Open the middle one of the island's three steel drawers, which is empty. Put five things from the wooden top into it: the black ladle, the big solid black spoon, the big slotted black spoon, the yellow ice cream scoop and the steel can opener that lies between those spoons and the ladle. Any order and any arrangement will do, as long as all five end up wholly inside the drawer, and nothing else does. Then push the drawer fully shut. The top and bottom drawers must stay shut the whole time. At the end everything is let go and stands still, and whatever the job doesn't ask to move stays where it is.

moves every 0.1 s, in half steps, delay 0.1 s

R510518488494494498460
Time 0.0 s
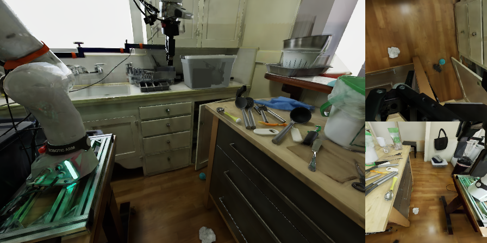C526 R484519431494599514484485598089e385444361

R521536477487490496460
R542568453475478493460
R559594437465470490462
R573618425458464488472
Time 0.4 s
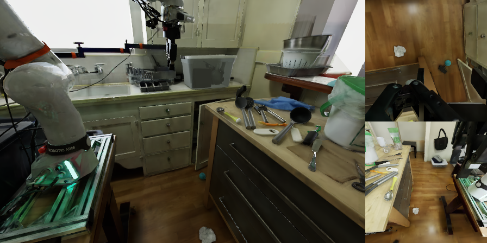C526 R487524427495600506479493597061e387444362

R581630417451460489481
R585636411449458488491
R587636410449456488500
R587634412451456489500
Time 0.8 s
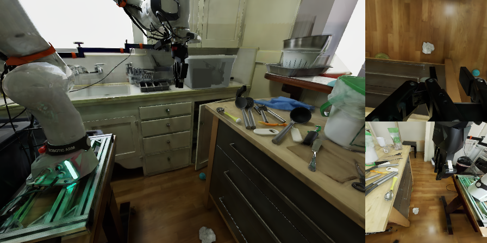C526 R498543414502598481461518590037e398444367

R587632412451454489500
R586632414451456489500
R586632414451458489500
R585634418451458489500
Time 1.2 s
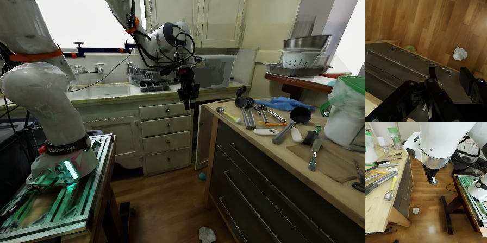C526 R510563399515589457444543571038e412445372

R584636420453460489500
R586636420454460487500
R588638421454460487500
R594638422454460487500
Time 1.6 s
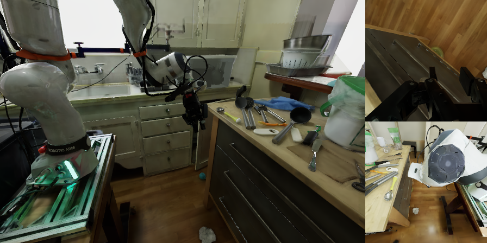C526 R521582385531574440434562542038e430452376

R597638425454460487500
R599638428454462487500
R600638430452462485500
R605642444456466486500
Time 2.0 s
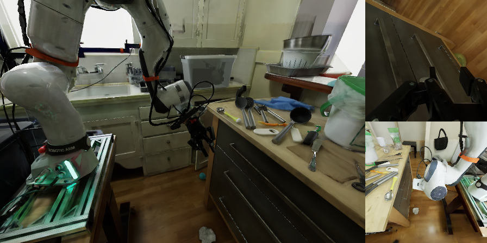C526 R533603372548557433432572512038e449465381

R608648455461468485500
R611654473468474487500
R614658486474480489500
R613654504482486489500
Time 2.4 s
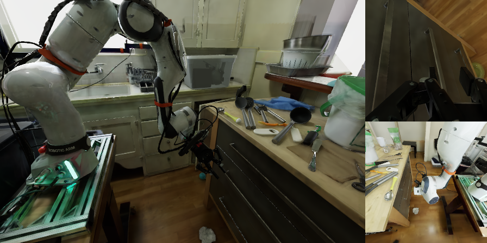C526 R545624364561541432435575487038e465486387

R610650516488490490500
R596624522492494492500
R582602520493496494500
R558562514495496496500
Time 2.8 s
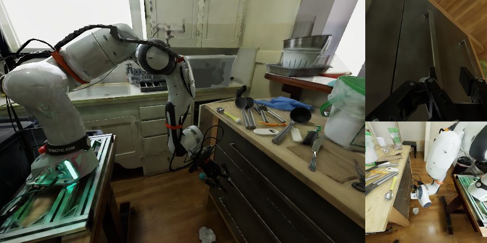C526 R557644365565537433438576481038e473509391

R541532509495498496500
R526510503
R518500501
R511496499
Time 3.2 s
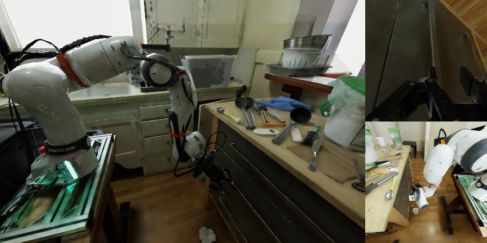C526 R562650367566535434439577480038e474518391

R507498496
R505500497
hold
hold
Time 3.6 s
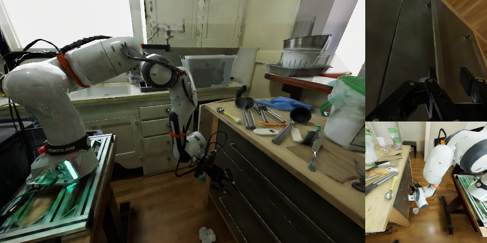C526 R563650367566534433439577479038e474519391

hold
hold
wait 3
R512508495
R527516491
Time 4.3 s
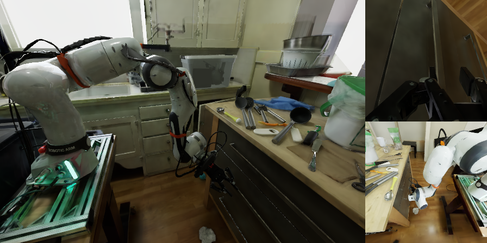C526 R564650367566534433439577478038e474520391

R543530487
R552542485501498502500
R551550489
R548552490505500504500
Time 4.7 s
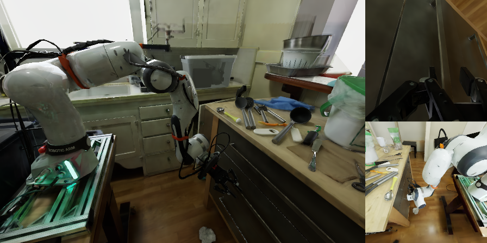C526 R569652365567532433440577477038e475524391

R545548496505500504500
R542546499506500502500
R531536502506500502500
R520528501505500504500
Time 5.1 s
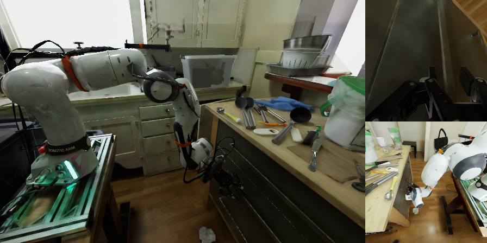C526 R574656365567531433440577476038e475532389

R510522501505500504463
R506516500505500504463
R505512497507500504467
R505510497505500504476
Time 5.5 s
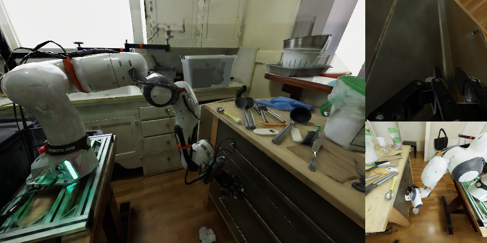C526 R575658365567531433440577476022e475535389

R486506492505500504483
R463506484505500504483
R424506469505500504483
R386506456506500502490
R352506443
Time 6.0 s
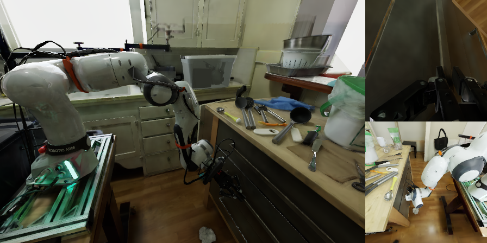C526 R573659364567532433440576477018e475533389

R331506437
R320506432
R316506431
R318506431506500502490
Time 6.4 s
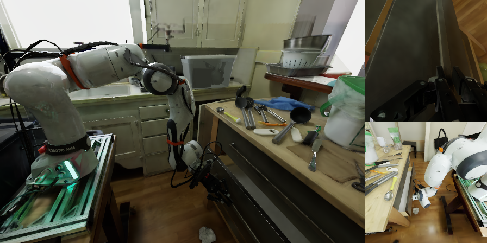C526 R555659358567532433440576477018e474525392

R322506432506498502490
R327506434506498502490
R331506435508498502490
R337506436508498502490
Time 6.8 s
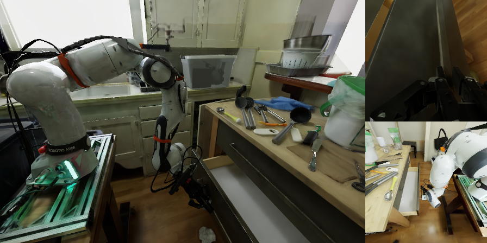C526 R533659350566531432440576476018e472520396

R338506439508498502490
R344506441508498502490
R348506442508498502490
R367506447508498500490
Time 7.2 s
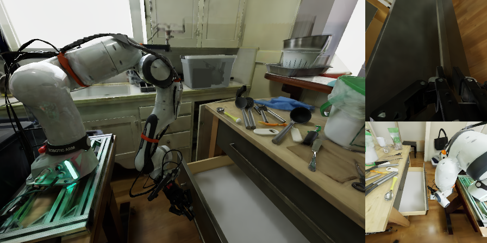C526 R511659342566532432439576476018e471519399

R386506454506498500490
R427506470507498498490
R462504481507498498490
R488504490507498496490
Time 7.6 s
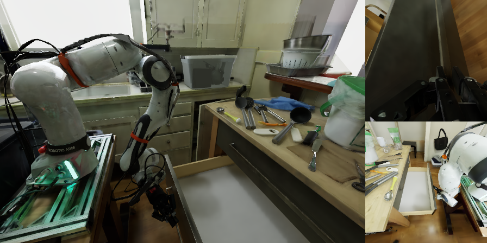C526 R495659336565533432438575477017e470520401

R501504496507496496490
R505504497507496496490
R505504497507496496490
R505504497507496496521
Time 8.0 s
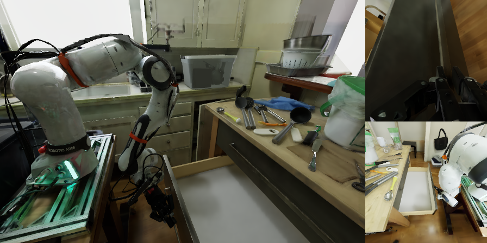C526 R494659336565533432438575477017e470521401

R505504497507496496521
R505504497507496496521
R500502494505498497511
R499498496
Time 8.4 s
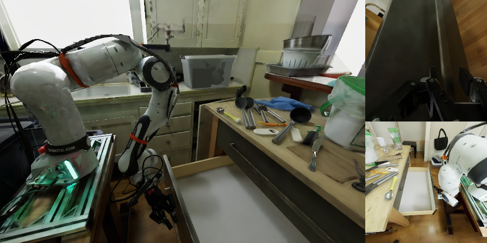C526 R494660336566534433439576478037e470521401

R498494499
R499492502
R499492502
R499492504
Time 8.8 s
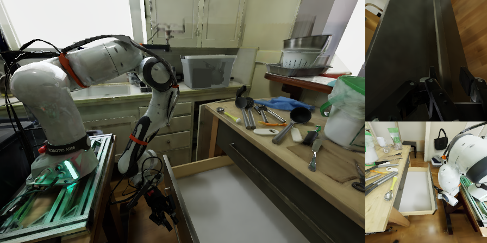C526 R494661335567534434439576479037e470521400

R497494503
R497494503
R497494503
R499494504
R501496504
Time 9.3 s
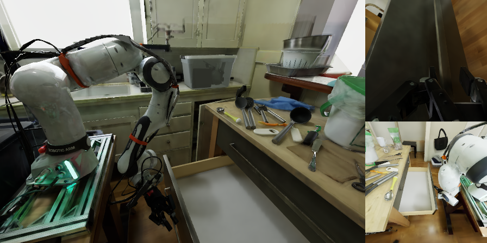C526 R494660335567534434439576478037e470521400

R501496502
hold
hold
hold
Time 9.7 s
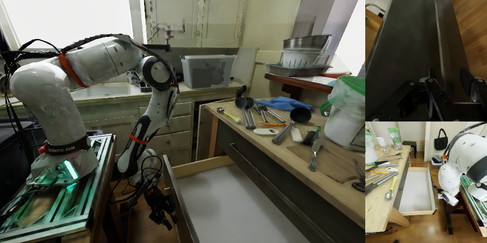C526 R494660335567534434439577478037e470521400

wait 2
R485484496
R470464490499500502500
R472416490500496515500
R480372497501492525500
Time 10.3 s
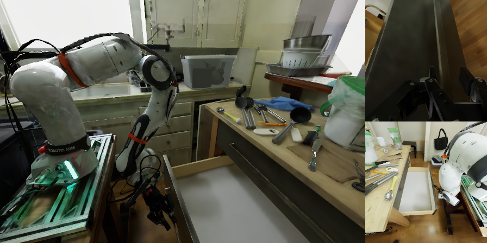C526 R492658334566535434438576478037e470517400

R493332502503488536500
R496304505504488545500
R507296529508486548500
R512296553514486547500
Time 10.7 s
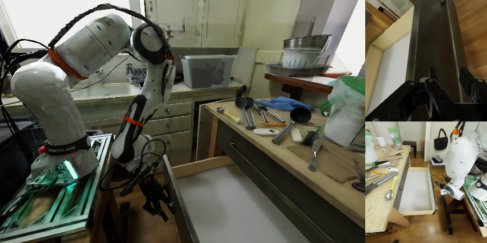C526 R491639333564545438429565473037e464494396

R535306593522486541500
R558310622528484535500
R576312639533484532500
R574314639533486532500
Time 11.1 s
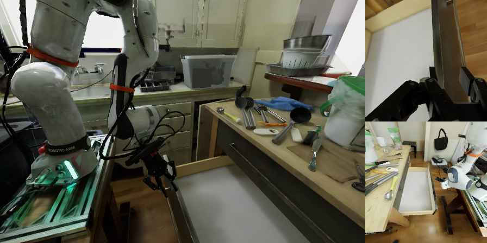C526 R494617344554564445416548472037e444461381

R563324632530486533500
R557338626530484535500
R553346623530482535500
R557350626531480538500e388478438
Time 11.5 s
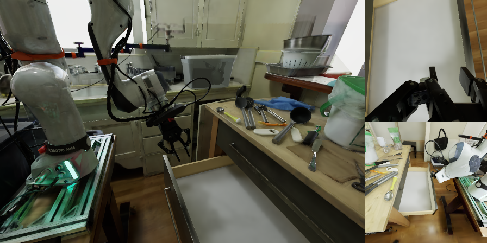C526 R504593362545578457411537475037e419446366

R569348635531478538500e420488457
R578346648533478538500e453494475
R594360655533478538500
R609374661531478540500
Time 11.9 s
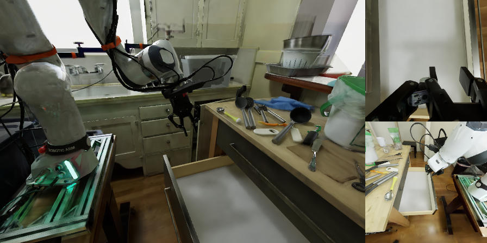C526 R511574378532590471407525473037e407444360

R630406660529478539500
R649440653523480535500
R669486640517484530500
R681518633512486526500
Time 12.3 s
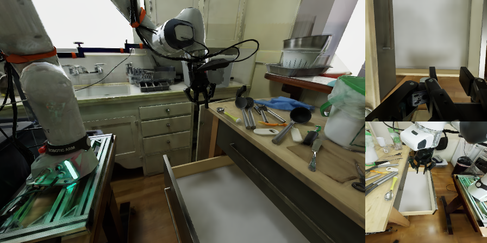C526 R524558399517598490406513468037e413445365

R684536630510488524500
R681542627508488523500
R658538610507488519500
R636532595508490515500
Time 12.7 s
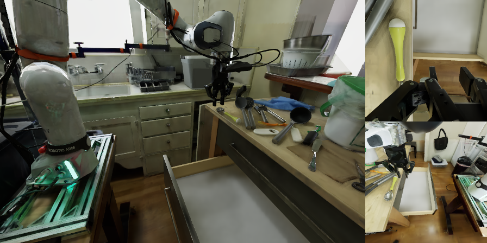C526 R545560415505600497406503465037e433454382

R595522570506492510500
R563514550505494505500
R539506538505494504500
R524502532506496502500
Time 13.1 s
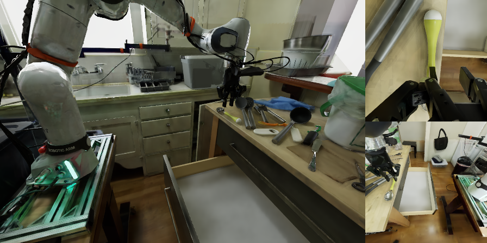C526 R556564421500600497407499463037e445464390

R519500528506496502500
R515502527506496502500
R515504523
R512506516
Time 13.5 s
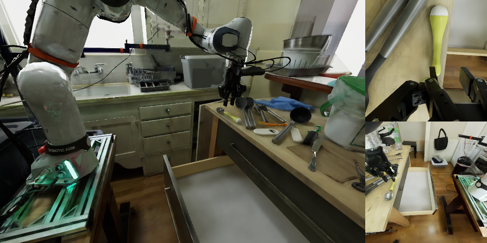C526 R558563424500600499408499462037e447466391

R508504508
R503500503
hold
R498496499
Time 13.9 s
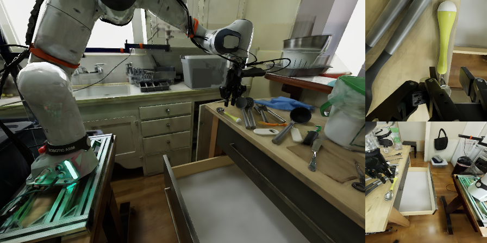C526 R559564425500600500408499461037e448468392

R496496499
R496498499
R496498499
R496498499
R496498499
R496498499
R496498499
R493512502500502500500
R492524506
R492536506500504500500
R496544507
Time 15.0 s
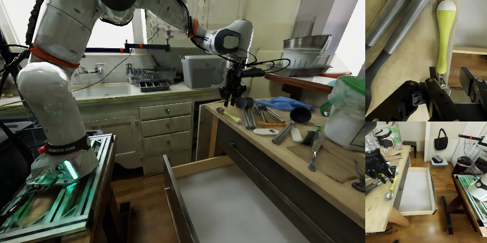C526 R559565426499600500408499461037e448468392

R503550505501506496500
R507552504499506496500
R508554502499504496500
R510552503499504496500
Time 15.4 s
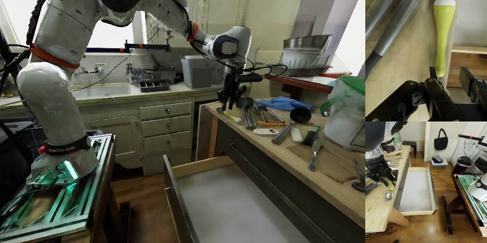C526 R557570426498600500408498461037e449469393

R511552505500504494500
R512550503502504494500
R510538503501504496500
R510526501
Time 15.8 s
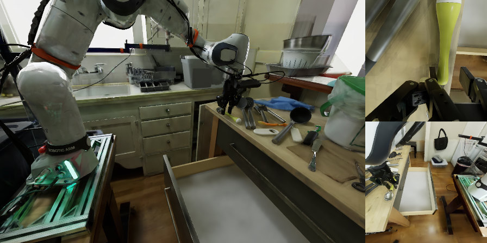C526 R557577426498600500408498461037e450470394

R512516501
R512510503500504494500
R512508503500502494463
R512508503500502494463
